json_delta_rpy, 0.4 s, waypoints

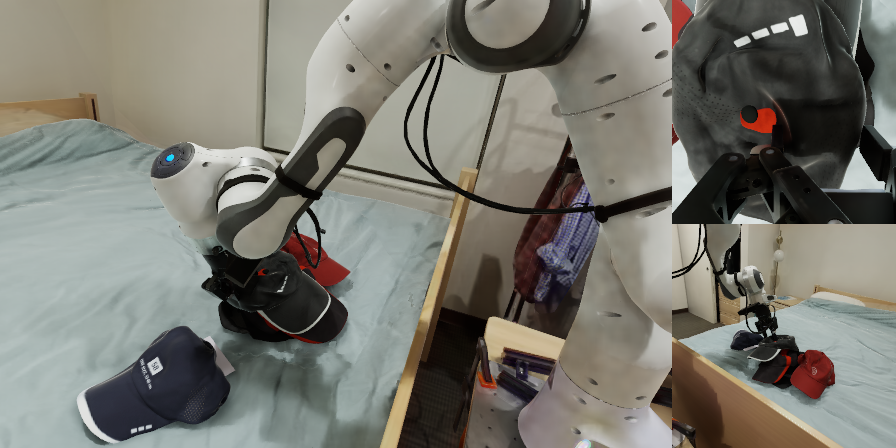R 618 -17 114, 2 -48 -88, 4 88 -48, 59. Camera 193 529 578, 36 -84 -42, -90 -43 10

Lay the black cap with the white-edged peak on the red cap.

{"arm": {"position": {"x": 1.2, "y": 4.4, "z": 17.2}, "rotation": {"roll": 0.0, "pitch": 0.0, "yaw": 0.1}, "grip": 0.22}}
